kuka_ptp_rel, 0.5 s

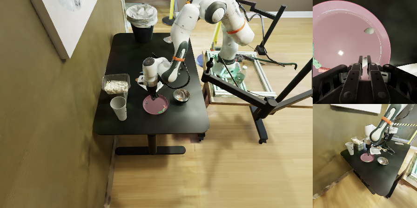R joints 23 41 4 -112 -4 150 -8, 526 273 34, -7 -1 -100, 59 -81 -3, 11. Camera 464 1075 1037, 3 -60 -80, -100 -5 0

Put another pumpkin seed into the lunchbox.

PTP_REL {A1 0.34, A2 -7.07, A3 -1.67, A4 3.02, A5 1.07, A6 -6.71, A7 6.27}
GRIP(0.4)
